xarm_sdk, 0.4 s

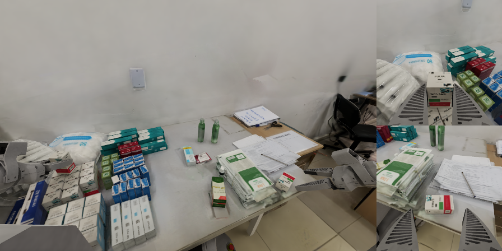R 213 -492 83, 50 46 -74, 68 -73 0, 119. L 216 522 168, 84 -2 -54, -2 -100 0, 60. Base. Camera -237 25 613, 86 -2 -51, -1 -100 2
right.set_servo_cartesian([213.1, -492.3, 82.6, -180.0, -42.7, 42.9])
right.set_gripper_position(843)
left.set_servo_cartesian([215.6, 522.1, 167.9, 179.5, -57.6, -0.4])
left.set_gripper_position(424)
base.move(0.0, 0.0, 0.0)

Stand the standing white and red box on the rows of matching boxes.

right.set_servo_cartesian([213.2, -492.1, 82.7, -179.9, -42.7, 43.0])
right.set_gripper_position(850)
left.set_servo_cartesian([215.8, 519.7, 157.0, 179.7, -57.9, -1.0])
left.set_gripper_position(401)
base.move(-0.2, -0.2, 0.0)
